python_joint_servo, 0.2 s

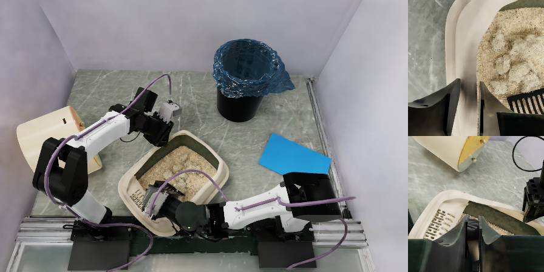R joints 94 91 44 41 39 -20, 83 133 205, 57 81 -9, 77 -50 40, 11. L joints -24 92 64 -36 21 17, 296 114 113, 23 -50 -83, -74 -65 19, 22. Camera -182 -1 965, 51 -3 -86, -1 -100 3
right.servo_j([1.648, 1.595, 0.774, 0.712, 0.685, -0.341])
right.gripper.move(0.011)
left.servo_j([-0.421, 1.604, 1.118, -0.626, 0.368, 0.298])
left.gripper.move(0.022)

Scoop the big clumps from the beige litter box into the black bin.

right.servo_j([1.684, 1.684, 0.729, 0.831, 0.681, -0.424])
right.gripper.move(0.000)
left.servo_j([-0.419, 1.609, 1.100, -0.624, 0.351, 0.304])
left.gripper.move(0.012)
